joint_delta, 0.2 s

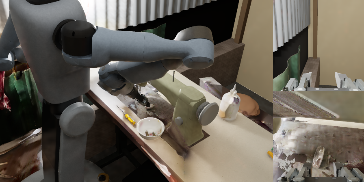R joints -152 -52 67 138 103 32 75, 319 -133 48, 60 6 -80, 11 -99 1, 36. L joints 81 -62 -24 -117 -28 11 -21, 514 286 133, 98 7 -21, 7 -100 0, 42. Camera -339 -950 909, 48 64 -60, 80 -59 0

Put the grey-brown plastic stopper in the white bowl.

R436458544465464554578504 L500500500500500500500501
